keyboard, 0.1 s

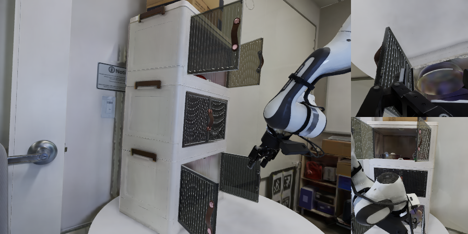R 348 204 804, -24 89 39, -87 -2 -50, 78. Camera 440, 0 2 100, 100 -6 0

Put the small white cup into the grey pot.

> a14 r6 q2 x10
